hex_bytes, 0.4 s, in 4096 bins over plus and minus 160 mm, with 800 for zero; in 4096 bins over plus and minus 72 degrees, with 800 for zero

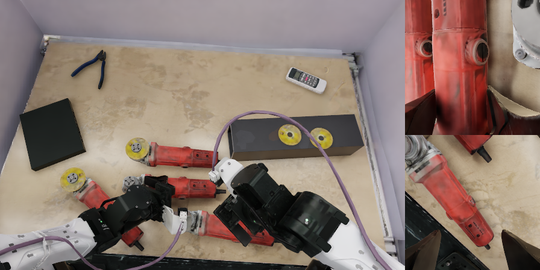R 113 670 107, -31 91 29, 68 0 73, 73. L -89 787 191, 60 62 50, -3 65 -76, 57. Camera 822, 2 91 41, 100 -2 0

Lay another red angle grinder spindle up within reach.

80080080080080080037F8028148097F38067FF44D
